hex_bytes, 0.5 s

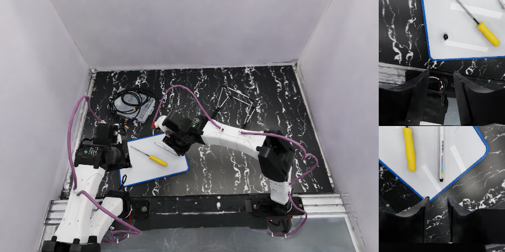R -56 868 398, -41 89 22, 47 0 88, 30. L -272 821 310, -7 92 39, 98 -1 20, 44. Camera 968, -2 87 50, 100 2 0

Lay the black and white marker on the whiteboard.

8138007FC809819805A837F68008058027F37FD814
